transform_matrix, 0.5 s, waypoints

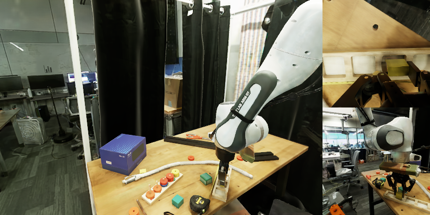R 377 -103 34, 0 0 -100, -29 96 0, 32. Camera 137 472 527, 70 -66 -27, -70 -72 -5
matrix: -0.957 -0.290 -0.004 0.377 -0.290 0.957 0.000 -0.103 0.004 0.001 -1.000 0.034; gripper: 0.032

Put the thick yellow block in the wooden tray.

matrix: -0.956 -0.293 -0.009 0.379 -0.293 0.956 0.000 -0.104 0.009 0.002 -1.000 0.028; gripper: 0.000
